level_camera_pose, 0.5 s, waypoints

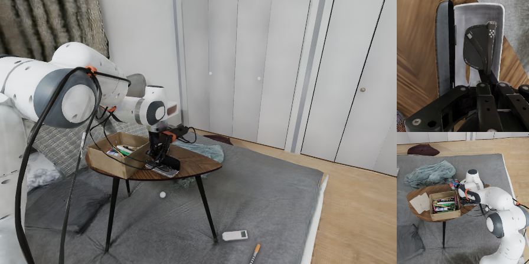R -180 520 826, -3 100 0, -54 -2 -84, 6. Camera 567, 0 41 91, 100 1 0
R455630456497600500446498416006

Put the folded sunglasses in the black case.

R456634455500600500445500416022
